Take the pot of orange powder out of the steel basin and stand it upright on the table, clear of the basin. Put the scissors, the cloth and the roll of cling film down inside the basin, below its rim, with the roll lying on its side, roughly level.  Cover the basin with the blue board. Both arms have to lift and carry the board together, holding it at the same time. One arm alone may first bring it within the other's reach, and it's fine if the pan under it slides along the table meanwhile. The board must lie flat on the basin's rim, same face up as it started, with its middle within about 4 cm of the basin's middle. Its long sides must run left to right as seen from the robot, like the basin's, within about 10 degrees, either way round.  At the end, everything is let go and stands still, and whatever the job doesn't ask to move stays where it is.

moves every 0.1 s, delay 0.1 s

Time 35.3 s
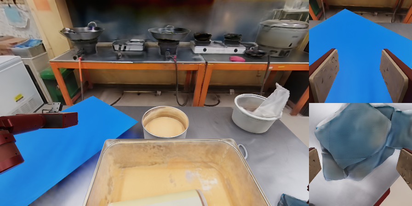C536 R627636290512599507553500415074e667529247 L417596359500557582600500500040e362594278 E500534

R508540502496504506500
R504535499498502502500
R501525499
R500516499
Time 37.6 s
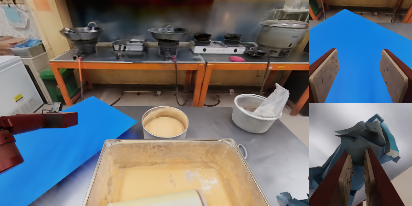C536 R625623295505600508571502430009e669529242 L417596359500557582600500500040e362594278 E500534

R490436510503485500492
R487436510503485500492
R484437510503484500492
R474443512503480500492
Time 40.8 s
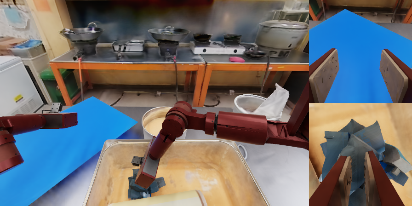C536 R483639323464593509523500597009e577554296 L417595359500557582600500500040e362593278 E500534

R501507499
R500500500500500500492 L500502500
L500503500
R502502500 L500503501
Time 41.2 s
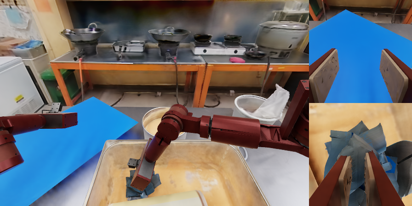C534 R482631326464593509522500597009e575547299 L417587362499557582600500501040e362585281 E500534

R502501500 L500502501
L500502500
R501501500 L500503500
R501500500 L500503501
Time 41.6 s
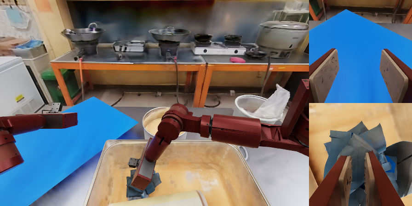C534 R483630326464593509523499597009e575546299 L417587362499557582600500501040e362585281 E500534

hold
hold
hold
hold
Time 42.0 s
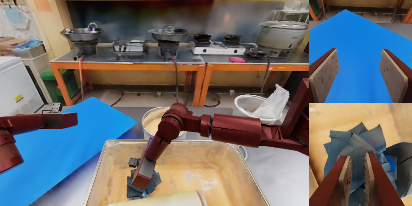C534 R483630326464593509523499597009e575546299 L417587362499557582600500501040e362585281 E500534

R501502500500500500540
R501502500500500500540
R500501500499500500529
R500501500499500500510
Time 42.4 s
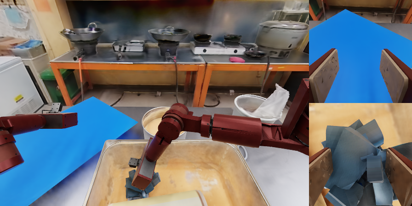C535 R483630326465593509522499597052e576546299 L417587362499557582600500501040e362585280 E500534

hold
hold
hold
hold
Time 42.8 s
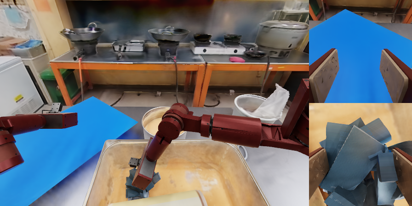C535 R484630326465593509523499597058e576545299 L417587362499557582600500501040e362585280 E500534

R500487500
R500472500
R501457501
R501447501
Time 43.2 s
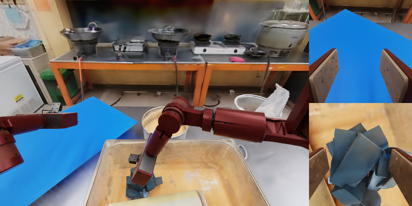C536 R484631323465593509523500597058e577550295 L417596359500557582600500500040e362594278 E500534

R509450506500504500500
R518455511499508500500
R532470520497514500500e525488501
R543484526496518500500e533495503
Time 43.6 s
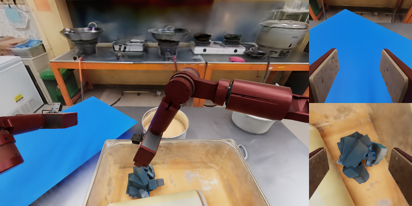C536 R490611326466593510532501595058e581539294 L417596359500557582600500500040e362594278 E500534

R550496530496520501500
R552502532496522501500
R554504531496522500500
R554504530496522500500
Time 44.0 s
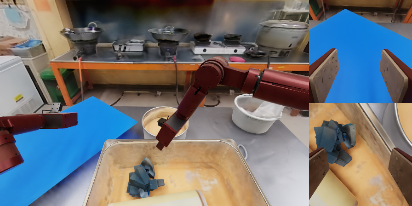C536 R511609340470594515560507580058e596537295 L417596359500557582600500500040e362594278 E500534

R555506529496522500500
R555508527496522500500
R556511524496521499505
R558513521496521498505
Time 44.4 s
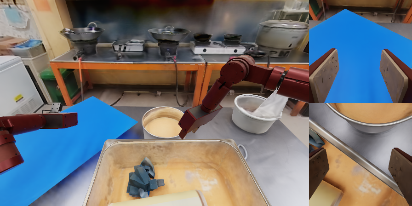C536 R538612353476595519585511551062e610538294 L417596359500557582600500500040e362594278 E500534

R558516517496520498500
R558518515496519497500
R558521511496519496500
R557523508496519496500
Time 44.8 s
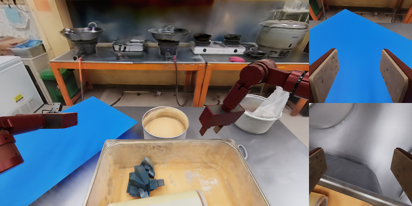C536 R563620359486597519597509522062e619540292 L417596359500557582600500500040e362594278 E500534

R557525506496518496500
R556526504497517496500
R552524503497515496500
R547521502497514496500
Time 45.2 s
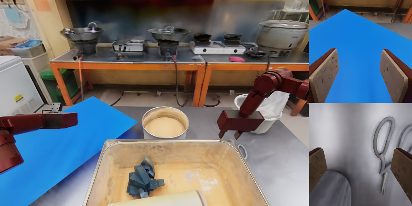C536 R587630362497599516600504496062e625544291 L417596359500557582600500500040e362594278 E500534

R534516501497511497500
R524511501498507498500
R512506501499503499500
R503502500
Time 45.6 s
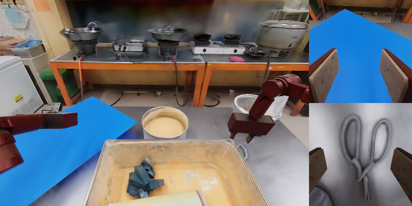C536 R598635363502599513599500484062e627547291 L417596359500557582600500500040e362594278 E500534

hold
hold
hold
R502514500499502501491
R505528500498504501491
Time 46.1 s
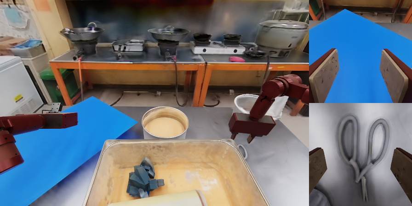C536 R599638362502599512598500483057e627549292 L417596359500557582600500500040e362594278 E500534

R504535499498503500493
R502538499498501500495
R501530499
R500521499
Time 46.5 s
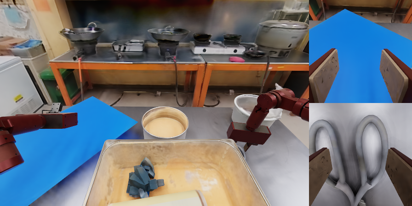C536 R600651362502600510598500480052e626556293 L417596359500557582600500500040e362594278 E500534

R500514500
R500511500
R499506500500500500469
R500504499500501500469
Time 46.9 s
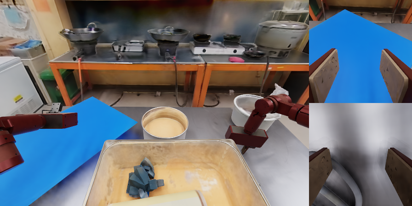C535 R599646367501599510598501480041e625550297 L417587362499557582600500501040e362585280 E500534

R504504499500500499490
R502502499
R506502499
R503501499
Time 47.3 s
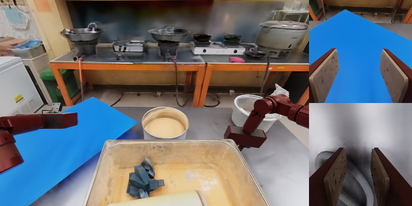C534 R598646367500599511598502480022e625550297 L417587362499557582600500501040e362585281 E500534

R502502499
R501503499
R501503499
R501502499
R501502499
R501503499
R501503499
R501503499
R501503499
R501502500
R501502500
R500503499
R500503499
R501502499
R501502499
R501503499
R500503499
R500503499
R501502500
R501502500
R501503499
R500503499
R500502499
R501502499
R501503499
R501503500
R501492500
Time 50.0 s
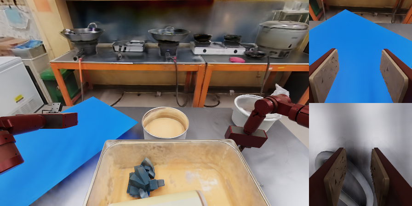C534 R599646367501599511598501480022e625549297 L417587362499557582600500501040e362585281 E500534

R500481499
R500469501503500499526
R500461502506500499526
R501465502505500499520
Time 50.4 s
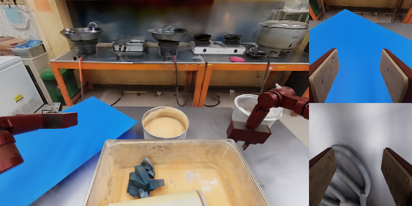C536 R599643362502599514598500480048e628552292 L417596359500557582600500500040e362594278 E500534

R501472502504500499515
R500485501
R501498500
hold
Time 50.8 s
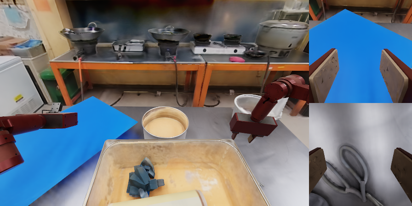C536 R599635363503598518598501480063e630546290 L417596359500557582600500500040e362594278 E500534

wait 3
R501504499499494500500
R502507498499488500500
R504510497499482500500
R505512496499476499500
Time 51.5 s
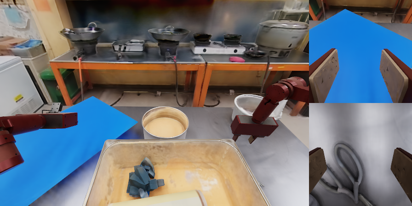C536 R601637363502598517600499494063e632547289 L417596359500557582600500500040e362594278 E500534

R505513496499476500500
R504514497498477500500
R503517497499483500500
R502520497499488500500
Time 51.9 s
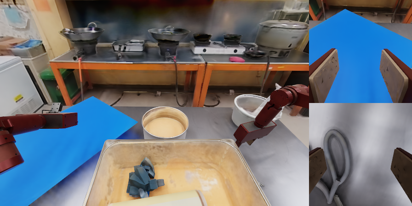C536 R603643361496599515595499530063e635552289 L417596359500557582600500500040e362594278 E500534

R502524498499493500500
R500527500
R500522500
R499515499
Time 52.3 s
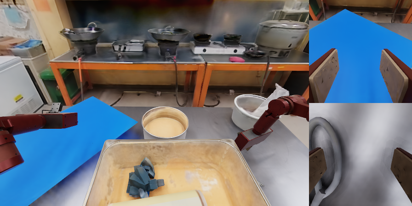C536 R603654360495599513593500538063e635557289 L417596359500557582600500500040e362594278 E500534

R504508500500502500500
R509505501500504500500
R510503501500505500500
R510501501500506500500
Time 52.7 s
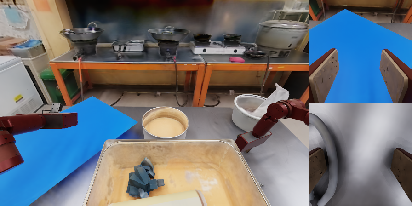C536 R605656361495599514594500535063e635559289 L417596359500557582600500500040e362594278 E500534

R513500501500509500500
R515501501500511500500
R516501501500511500500
R517500501500512500500
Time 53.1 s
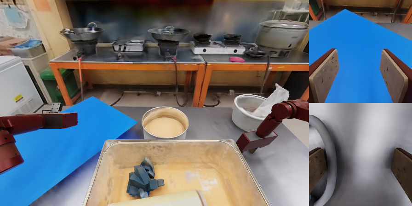C536 R610656361497599515598500521063e636559288 L417596359500557582600500500040e362594278 E500534

R517500501500512500500
R516501501500512500500
R515501501500511500500
R515500501500510500500
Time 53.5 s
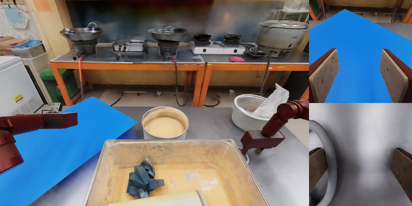C536 R618656362500599515600500501063e638558287 L417596359500557582600500500040e362594278 E500534

R507490499500507500500
R499482497500503500500
R490476495500502500500
R484474493499502500500
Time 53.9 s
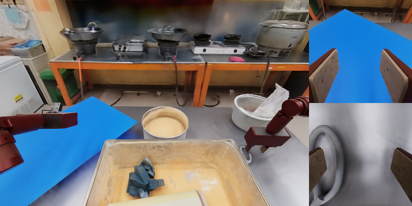C536 R620651361501599515600500493063e639555286 L417596359500557582600500500040e362594278 E500534

R474471491499502500500
R465470489
R470476491499501500500
R479483494
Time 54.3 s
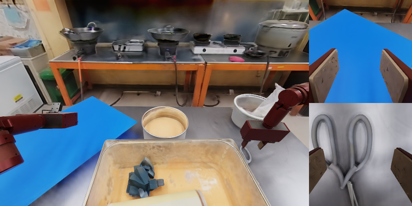C536 R607637356502599514599500489063e638547286 L417596359500557582600500500040e362594278 E500534

R490491497
R498498499
hold
hold
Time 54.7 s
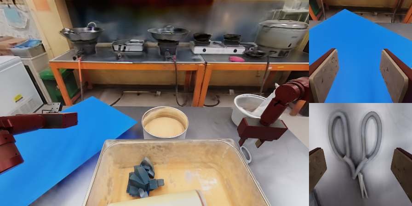C536 R604635356502599513599500489063e636545287 L417596359500557582600500500040e362594278 E500534

R497514504499498500492
R495527508497496500492
R495535506497497500494
R495539504498498500495
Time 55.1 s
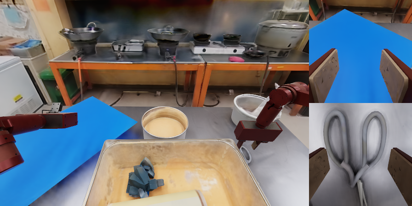C536 R603645358502599510600499493054e633550289 L417596359500557582600500500040e362594278 E500534

R497530501
R499520499
R500514500
R500512500
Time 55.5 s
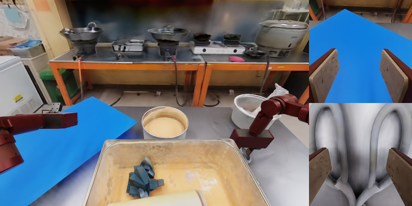C536 R603655358501600509600499494053e631557291 L417596359500557582600500500040e362594278 E500534

R499506500500500500468
R499502500500500500468
R500501500500500500483
R500500500500500500483
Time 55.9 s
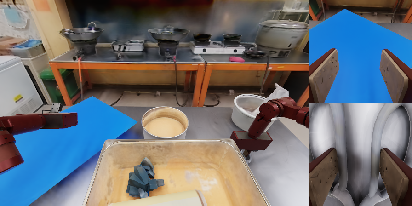C536 R602656358501600509600499494038e630557291 L417596359500557582600500500040e362594278 E500534

R500500500500500500483
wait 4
R499485500500502501490
R498470499500505500490
R498453499500507500490
R497441499500508500490
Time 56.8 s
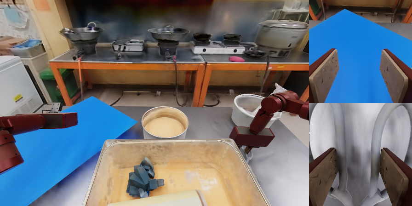C536 R602645358502600509599499488038e631551290 L417596359500557582600500500040e362594278 E500534

R496437498501509500490
R495436498501510500490
R491436495500513500490
R486438492500516500490
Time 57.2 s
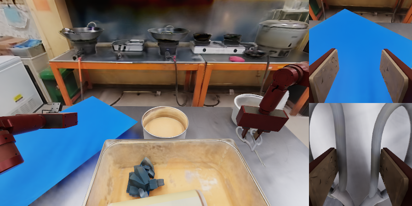C536 R601621356504600509596499472038e630538288 L417596359500557582600500500041e362594278 E500534

R478451487500519500490
R472463482501522500490
R467480478500524500490
R464493477500525500490
